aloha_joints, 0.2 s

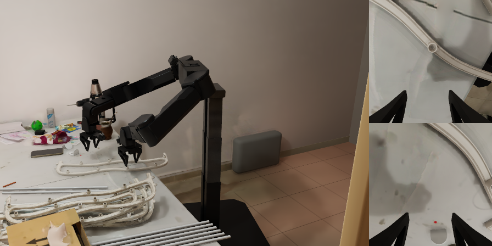R joints -68 4 75 -47 36 84 -8, 655 -73 70, 4 -5 -100, 74 68 0, 55. L joints 65 -42 -100 109 69 13 -70, 450 153 72, -2 -3 -100, -86 -51 3, 55. Torso joints 80. Base. Camera 474 1897 910, -16 -93 -34, -99 17 0
[1.130, -0.730, -1.753, 1.905, 1.196, 0.233, -1.215, 0.55, -1.187, 0.077, 1.317, -0.828, 0.629, 1.471, -0.137, 0.55, 0.080, 0.000, 0.000, 0.000]

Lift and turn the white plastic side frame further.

[1.227, -0.730, -1.802, 1.735, 1.141, -0.231, -1.136, 0.56, -1.081, 0.095, 0.973, -0.787, 0.082, 1.535, 0.678, 0.56, 0.080, 0.000, 0.000, 0.000]
